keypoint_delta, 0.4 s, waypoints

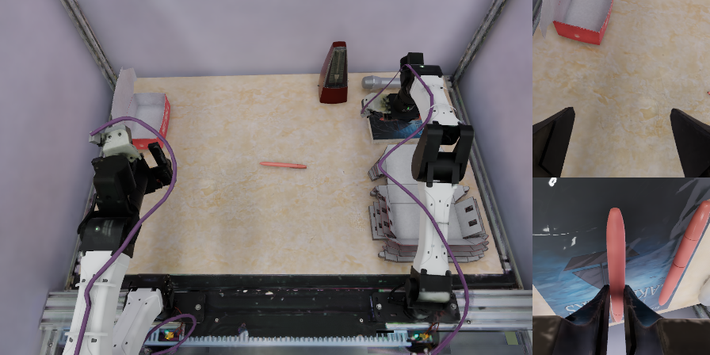R 398 929 722, 1 97 24, -1 -24 97, 12. L -299 721 435, -12 40 91, 97 -15 19, 89. Camera 969, -3 87 49, 100 4 0

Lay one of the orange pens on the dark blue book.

R507503505498496522498500498 L500500500
